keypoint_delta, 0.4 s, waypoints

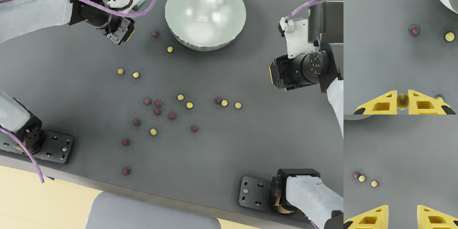R 247 681 351, -7 91 41, 98 -2 22, 24. L -116 761 507, 27 91 32, 76 0 -65, 7. Camera 858, 0 94 35, 100 0 0

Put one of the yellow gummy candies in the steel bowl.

R450566509487493504473491517 L615473536511497494523497492
